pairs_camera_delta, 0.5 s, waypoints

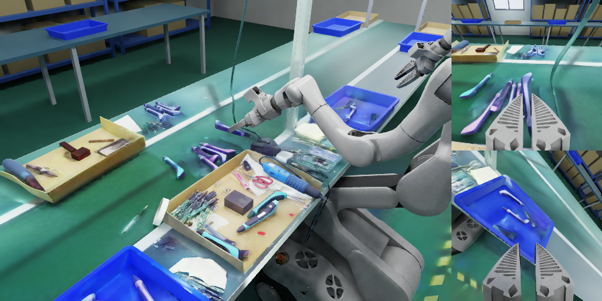R 788 -314 1626, -36 45 82, 6 -86 50, 40. L 30 -90 1447, -62 32 72, 58 -44 69, 19. Camera 792, 0 -85 -53

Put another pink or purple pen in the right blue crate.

R: position x=+0 y=+0 z=+0 rotation rx=+0.0 ry=-0.1 rz=+0.0 grip=+1 | L: position x=+170 y=+15 z=-21 rotation rx=+2.4 ry=+27.1 rz=+19.9 grip=-19
